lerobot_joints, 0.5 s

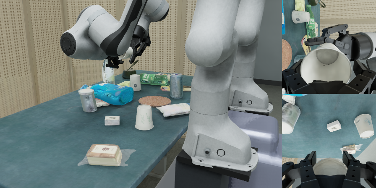R joints 5 -4 17 -140 64 131 16, 423 51 230, -5 69 -72, -100 -7 0, 47. L joints 1 -1 10 -147 -78 95 11, 417 87 273, 6 -98 -18, 1 -18 98, 85. Camera -196 990 428, 48 -83 -30, -86 -50 0
{"right_j1.pos": 5.1, "right_j2.pos": -3.6, "right_j3.pos": 17.2, "right_j4.pos": -140.1, "right_j5.pos": 64.1, "right_j6.pos": 131.3, "right_j7.pos": 16.4, "right_grip.pos": 56, "left_j1.pos": 1.4, "left_j2.pos": -1.4, "left_j3.pos": 9.5, "left_j4.pos": -147.1, "left_j5.pos": -77.8, "left_j6.pos": 94.8, "left_j7.pos": 10.8, "left_grip.pos": 100}

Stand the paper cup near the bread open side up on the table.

{"right_j1.pos": 5.1, "right_j2.pos": -3.6, "right_j3.pos": 17.2, "right_j4.pos": -140.1, "right_j5.pos": 64.1, "right_j6.pos": 131.3, "right_j7.pos": 16.4, "right_grip.pos": 55, "left_j1.pos": 0.8, "left_j2.pos": -1.0, "left_j3.pos": 8.9, "left_j4.pos": -146.8, "left_j5.pos": -78.5, "left_j6.pos": 96.6, "left_j7.pos": 10.4, "left_grip.pos": 100}
